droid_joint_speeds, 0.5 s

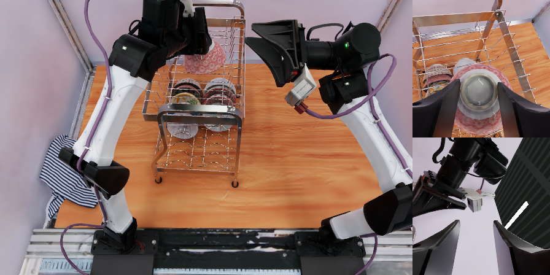R joints 18 82 87 24 -74 -81, 297 -47 539, -6 99 13, -31 -14 94, 41. L joints -31 102 132 -52 -5 -15, 412 71 436, 83 -40 -39, -34 -92 22, 50. Camera -189 30 962, 51 3 -86, 1 -100 -3

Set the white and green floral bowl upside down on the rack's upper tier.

[0.00, 0.00, 0.00, 0.00, 0.00, -0.01, 0.51, -0.13, 0.15, 0.15, -0.04, -0.37, 0.16, 0.91]
